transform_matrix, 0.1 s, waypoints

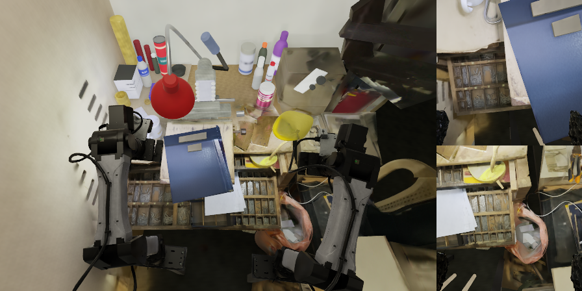R 275 -278 212, 47 0 -88, 0 -100 0, 94. L 280 273 200, 45 -1 -89, 0 -100 2, 94. Camera -92 11 854, 54 3 -84, 9 -100 2
right matrix: 0.881 0.004 0.472 0.275 0.004 -1.000 0.000 -0.278 0.472 0.002 -0.881 0.212; gripper: 0.094
left matrix: 0.893 0.003 0.450 0.280 0.010 -1.000 -0.014 0.273 0.450 0.017 -0.893 0.200; gripper: 0.094

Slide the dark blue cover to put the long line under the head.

right matrix: 0.881 0.004 0.472 0.278 0.004 -1.000 0.000 -0.270 0.472 0.002 -0.881 0.208; gripper: 0.087
left matrix: 0.883 0.017 0.469 0.280 0.023 -1.000 -0.009 0.272 0.469 0.019 -0.883 0.196; gripper: 0.088
